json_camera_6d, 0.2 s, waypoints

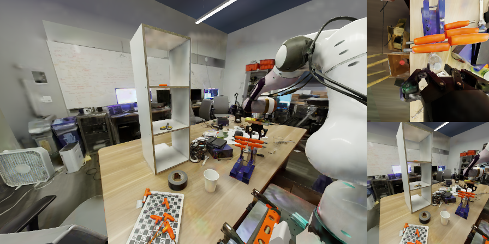R 548 130 887, 1 96 27, -69 -19 70, 49. Camera 602, -1 -96 -28
{"arm": {"position": [0.548, 0.130, 0.887], "rotation": [-0.724, 0.195, -0.661, -0.689, -0.193, 0.698], "gripper": 0.049}}

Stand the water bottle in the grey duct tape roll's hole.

{"arm": {"position": [0.549, 0.141, 0.899], "rotation": [-0.723, 0.197, -0.662, -0.691, -0.205, 0.693], "gripper": 0.050}}
